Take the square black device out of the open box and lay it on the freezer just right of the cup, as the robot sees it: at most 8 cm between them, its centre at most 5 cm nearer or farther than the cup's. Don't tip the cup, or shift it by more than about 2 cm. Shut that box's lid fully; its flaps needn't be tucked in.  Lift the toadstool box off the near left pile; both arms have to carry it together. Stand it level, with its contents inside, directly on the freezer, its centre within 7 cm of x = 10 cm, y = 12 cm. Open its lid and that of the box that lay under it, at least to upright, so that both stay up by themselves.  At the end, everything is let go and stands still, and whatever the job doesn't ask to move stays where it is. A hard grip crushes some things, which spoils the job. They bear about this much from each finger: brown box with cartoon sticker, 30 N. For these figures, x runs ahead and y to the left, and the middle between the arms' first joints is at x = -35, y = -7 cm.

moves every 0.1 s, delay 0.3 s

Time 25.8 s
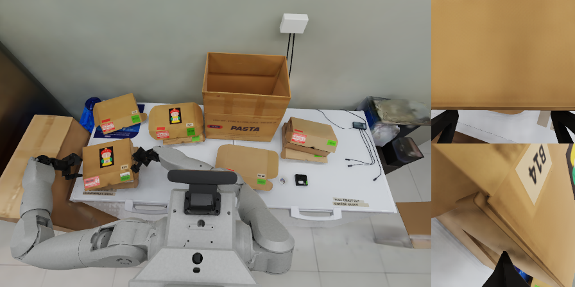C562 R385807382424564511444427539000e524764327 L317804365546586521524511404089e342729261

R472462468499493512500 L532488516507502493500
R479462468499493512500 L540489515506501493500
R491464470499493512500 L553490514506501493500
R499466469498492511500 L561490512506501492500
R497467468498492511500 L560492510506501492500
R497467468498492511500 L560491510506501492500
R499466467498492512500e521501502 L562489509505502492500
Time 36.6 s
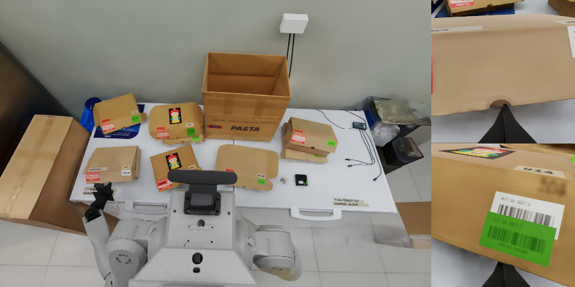C562 R473821356442541570577500564000e581786243 L353816349506539592600499494000e418780216

R484443531502499503500 L496445540504501501500
R484444537503500503500 L496447546504501501500
R483450544503500502500 L495455551503500501500
R480456546503500502500 L495459555503501501500
R478464552503500502500 L496469561503501501500e470503549
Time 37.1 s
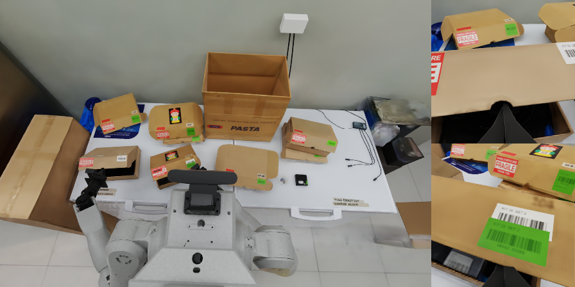C562 R470795368441537571577500564000e576789251 L352791362506536593600499494000e410781223

R477471554502500502500 L493476563503501501500
R476481557502500502500 L492486563503501501500
R476486558503500502500 L491490563503500500500
R477495556502500502500 L492497558
R478498553502499502500 L492500554502500501500
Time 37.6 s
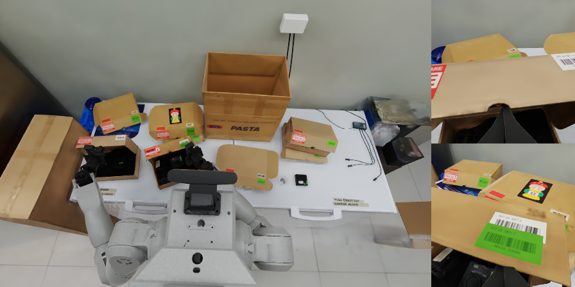C562 R461779392440533573577500563000e562791273 L350776389506532595600500493000e399783245

R481501545 L492502546
R483503538501500501500e476492526 L492503540502500501500
R488502526e481494516 L494501528
R490501515 L495500518
R493500504 L497498509
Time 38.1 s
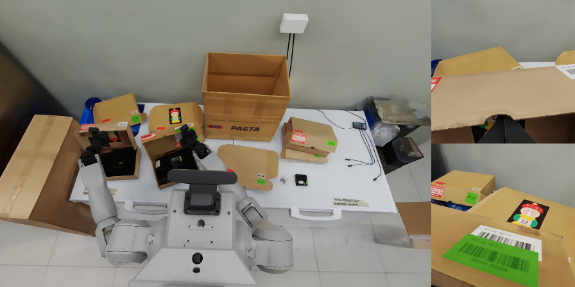C562 R453779418440530574577500563000e551787293 L349778415507529595600500493000e395783267

R497499501 L498498503
L498499501
hold
hold
L499499500
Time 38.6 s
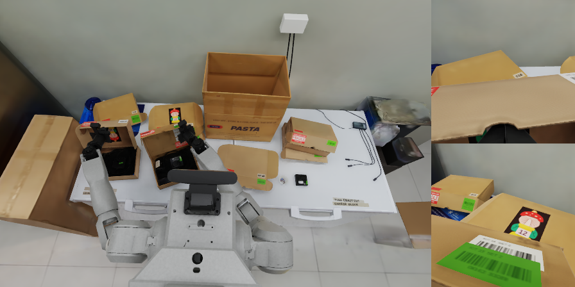C562 R449779423439529574577501563000e546786297 L348779421507528596600500493000e394782274

L499499500
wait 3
R505502494 L500501493
R510503489 L500503486
R523507475501500501514 L499506467501500500514
R533514463500500500509 L499514450500500499509
R543516453499500499540 L502518439498500498540
R530512470498500499540 L505516458498500499540
R531508468499501500540 L505510458499501499540
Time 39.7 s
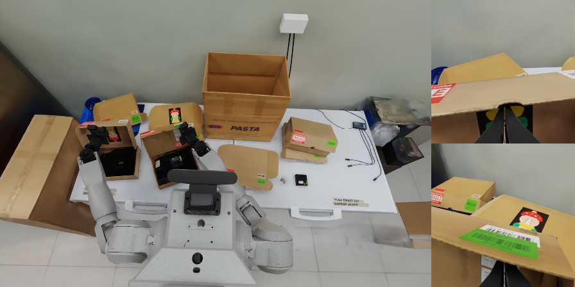C562 R453777417438526574577500564005e550787292 L346776414505526596600502494005e394782269

R518502481499501500523 L504504472500501499523
R514498480500500501536 L502500474500500500536
R516507483498500499528 L500507475498500499528
R511502488499500500515 L504505484499501499515
R506503494 L504506492
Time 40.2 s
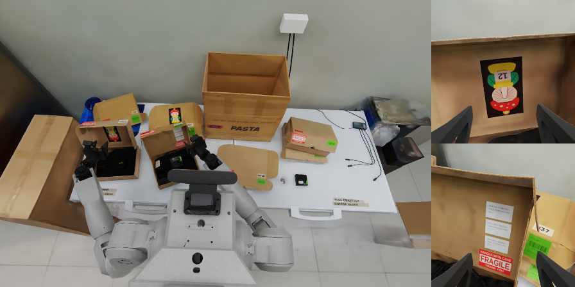C562 R467780402439527574577500564068e564790277 L345779395506526596600501493068e397783251

R502504499 L502503497
L502503499
L502502499
L502502499
L502502499
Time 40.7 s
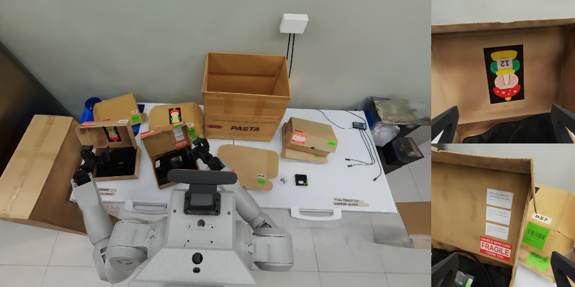C562 R470782398439528574577499564088e567790273 L345781389506528596600501494088e398783246

hold
hold
hold
hold
hold
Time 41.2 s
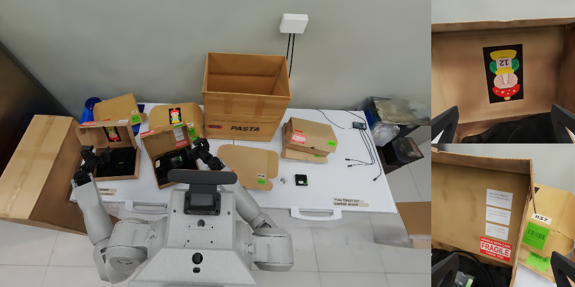C562 R470782399439528574577500564088e567790273 L345781389506528596600501493088e398783246

hold
hold
hold
hold
hold
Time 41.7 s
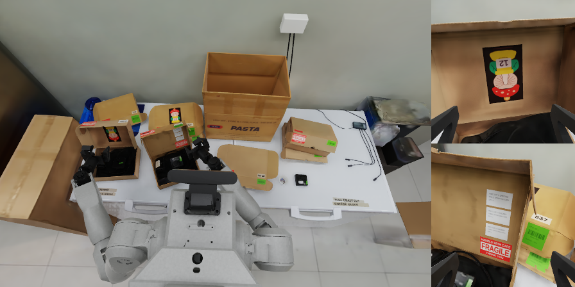C562 R470782399439528574577500564088e567790273 L345781389506528596600501493088e398783246

done
